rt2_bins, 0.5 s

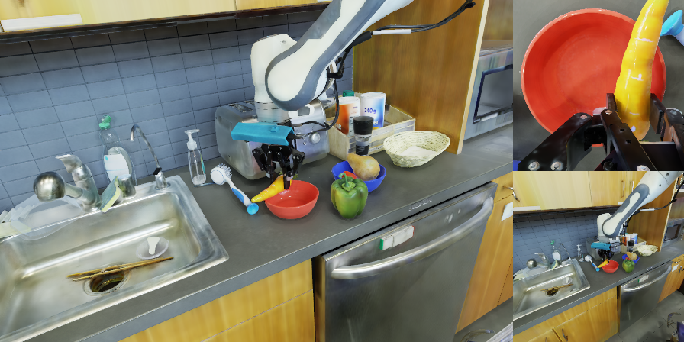R 575 266 60, 0 0 -100, 86 51 0, 34. Camera -33 604 423, 83 -37 -42, -46 -88 -11

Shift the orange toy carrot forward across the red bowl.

0 97 124 152 122 124 129 254
